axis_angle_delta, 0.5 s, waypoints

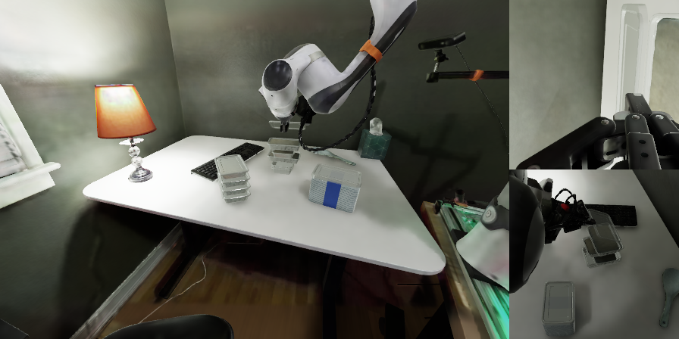R 590 -242 236, 21 -84 -50, -13 48 -87, 2. Camera 323 506 414, 43 -78 -45, -87 -48 0

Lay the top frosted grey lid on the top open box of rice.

position: 0.4 0.2 -3.7; rotation: -0.96 -0.28 0.09 10.6; gripper: 0.0
